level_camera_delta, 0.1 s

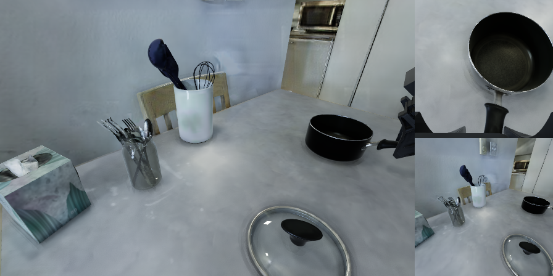R 459 287 404, -41 79 46, 63 -11 77, 53. Camera 373, -1 52 85, 100 2 0

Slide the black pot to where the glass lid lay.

R484493479488525516501
